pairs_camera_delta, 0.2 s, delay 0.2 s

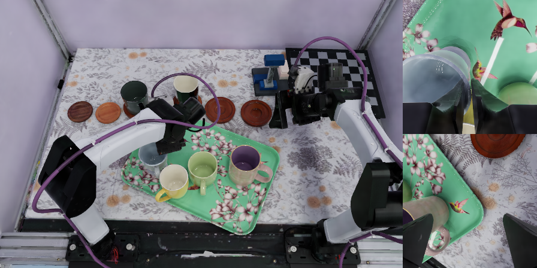R 241 -40 937, -48 1 88, 86 -18 47, 89. L -106 42 950, -26 9 96, 94 -23 27, 6. Camera 948, -2 -51 -86

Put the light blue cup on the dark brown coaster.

R: position x=+0 y=+0 z=+0 rotation rx=+0.0 ry=+0.0 rz=+0.0 | L: position x=-1 y=-9 z=-7 rotation rx=+1.0 ry=+0.2 rz=+0.5 grip=-6
